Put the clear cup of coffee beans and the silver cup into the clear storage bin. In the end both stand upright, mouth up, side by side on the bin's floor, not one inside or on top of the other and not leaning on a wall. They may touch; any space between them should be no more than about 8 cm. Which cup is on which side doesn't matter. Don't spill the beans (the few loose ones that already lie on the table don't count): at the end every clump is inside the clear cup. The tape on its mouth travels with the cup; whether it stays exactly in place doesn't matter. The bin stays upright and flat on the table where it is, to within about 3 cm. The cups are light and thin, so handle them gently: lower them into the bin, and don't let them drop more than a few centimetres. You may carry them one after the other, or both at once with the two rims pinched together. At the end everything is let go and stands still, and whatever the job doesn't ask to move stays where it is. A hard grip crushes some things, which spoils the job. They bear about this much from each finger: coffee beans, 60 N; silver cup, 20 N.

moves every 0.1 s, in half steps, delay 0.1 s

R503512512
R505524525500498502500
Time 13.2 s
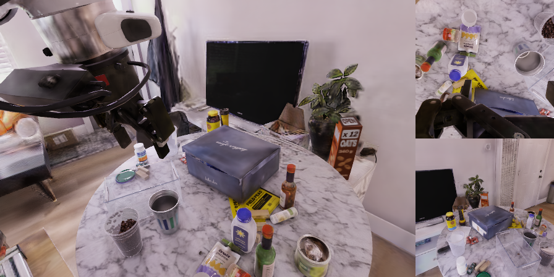C528 R470546329511598518413501549087e364469252

R511552551497490506500
R516576576497482512500
R521602601496472520460
R528616614493466525460
R538624617491462529460
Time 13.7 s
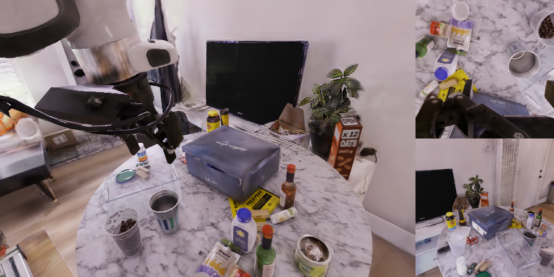C528 R470557339504598517409497541080e376463258

R545626620489460529465
R548632614487460527475
R546638610487458525485
R540642597487460523495
R533644586487460523500
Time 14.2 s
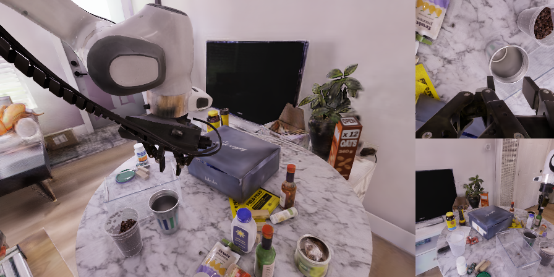C528 R472580359482598511404480518040e403455287

R525630565490468517500
R517614548490472515500
R507584531495482511500
R502558522497488508500
R500528516501494506500
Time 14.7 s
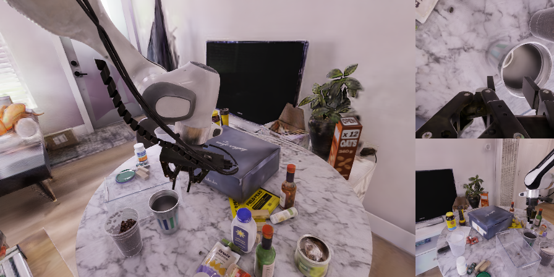C528 R473603369472596500404472503040e416462317

R502506514
R503496512
R503492510
R501494508
R499494506
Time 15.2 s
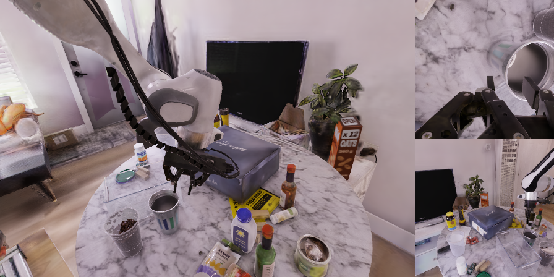C528 R474606370471596499404471502040e418464321

R500496504
R500496502
hold
hold
hold
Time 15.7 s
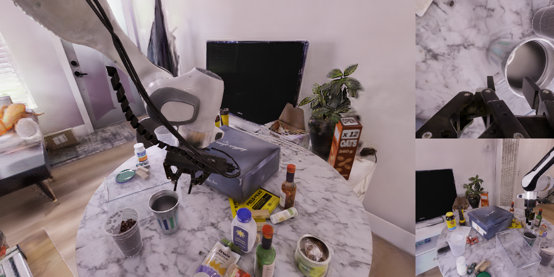C528 R474605370470595501405470501040e418464321

hold
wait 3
R496520500
R490538499
R484562498
R480580498
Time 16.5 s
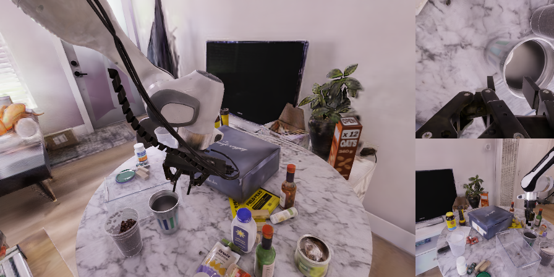C528 R472607371468595501405468501040e419465322

R484582496
R485578494499500494500
R491558493499500492500
R495542493501500492500
R501524494503500492467
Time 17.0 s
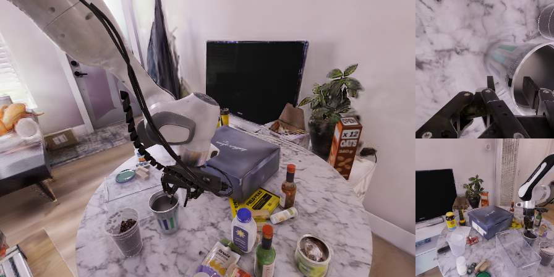C528 R468620371467594499406467501040e421470329

R503512492503500494467
R505504492503500494469
R505502492501500494480
R503502494501500494490
R503502494501500494500
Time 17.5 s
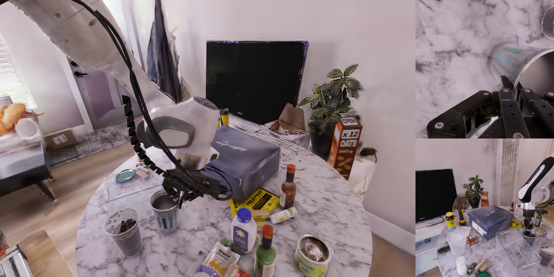C528 R468622371467595500405467501007e422471330

R501502494
R499500494
R496498496
R496496498
R498494500
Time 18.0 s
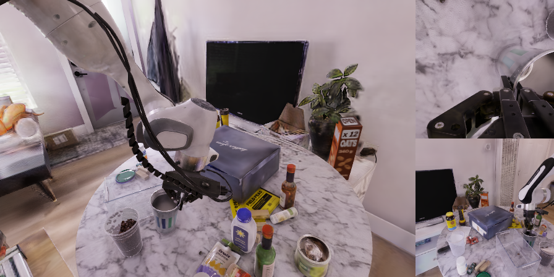C528 R469623370470595500405470501007e422471330

R498492500
R492492501502500504500
R484494500501500510500
R478492500500500514500
R472488499500500520500
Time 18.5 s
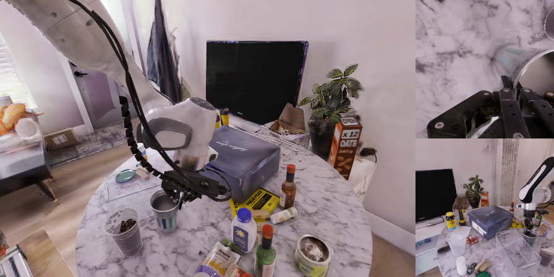C528 R468622370469595500405469501007e421470329

R474474501500500518500
R477460504500500516500
R487434507501502510500
R494414503502502504500
R498384498499502492500
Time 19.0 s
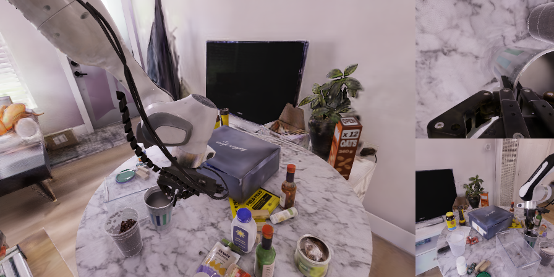C528 R464617371463593501407463499007e420468326

R497362490496502483500
R485346488496504481500
R475338491496504483500
R443362508497506492500
R417390525496506498500
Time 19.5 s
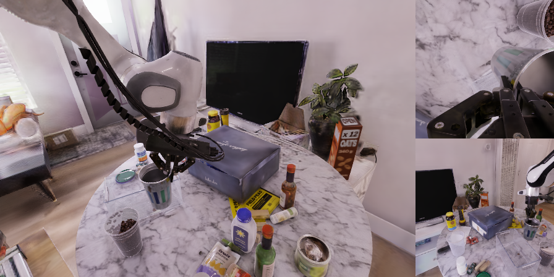C528 R465593373474597502403474498007e411459309

R393438543494506501500
R379474555492504501500
R377498559490504501500
R382508564492504501500
R401508562494506499500
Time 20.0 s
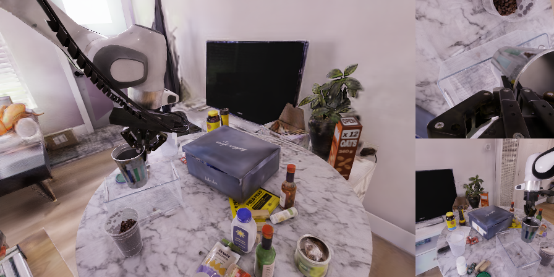C528 R444582384475597502403475498007e404455298

R415508557496506500500
R441508546498508500500
R458508536498508502500
R479508524498508502500
R494510515496508502500
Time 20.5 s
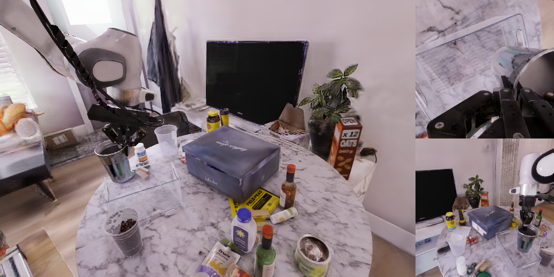C528 R429582392475597501403475497007e401455300

R501510512496508502500
R503510510496508502500
R503510510496508502500
R503510510496508502500
R503508510498506502500
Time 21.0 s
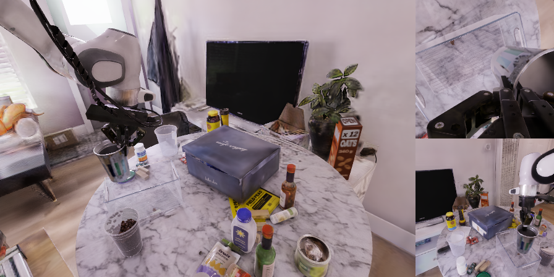C528 R428583392475597501403475499007e401455300

R505504513
R505500511
R503498508
R502498504
hold
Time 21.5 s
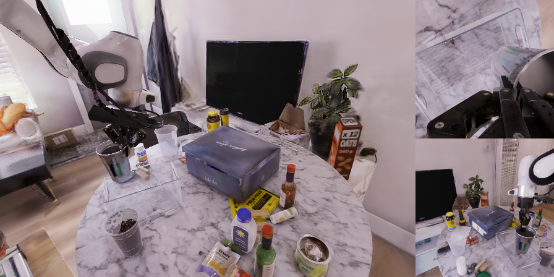C528 R428584394475597501403475501007e402455302

hold
R498498496
R498498496
R498498496
R498498496
R498498496
R498498496
R498498496
R498498496
R498498496
R498498498
R498498498
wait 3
R502514504
R505530509
R508568515
R514604520
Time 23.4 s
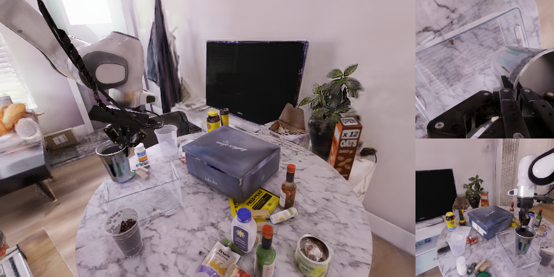C528 R428585394474596500404474502007e402456304

R516630520
R514642516
R513634511501496494500
R511624511501496494500
R509604513501496494500
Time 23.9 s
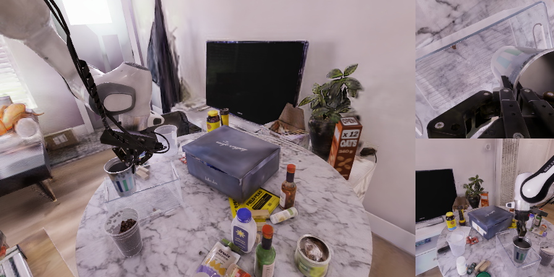C528 R429604394473596500404473502007e405460318

R508592515
R510576517
R510566515
R513550513
R513540513
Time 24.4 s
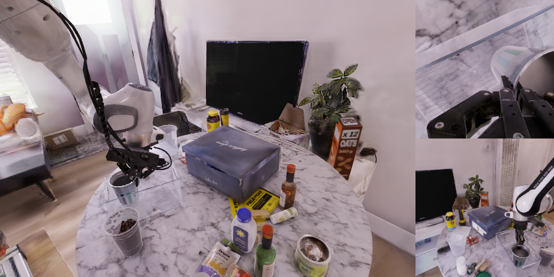C528 R428617395474597499403474502007e407465328

R513528511504498498517
R511522511504498498517
R511518509504498496514
R509518509504498496505
R509518509
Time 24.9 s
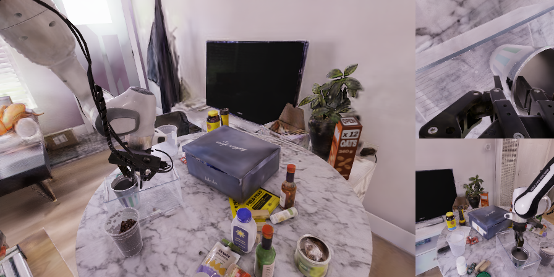C528 R429619395474596499404474502024e407467331

R509518507
R508516505
R506512503
R504508502
hold
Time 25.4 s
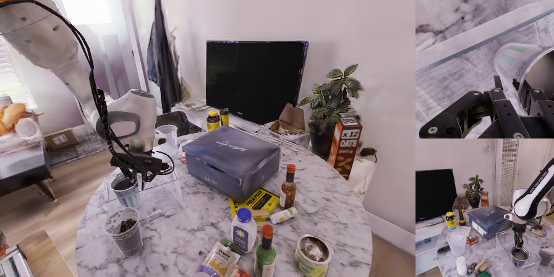C528 R430621396475597500403475501024e408468332

hold
hold
hold
hold
hold
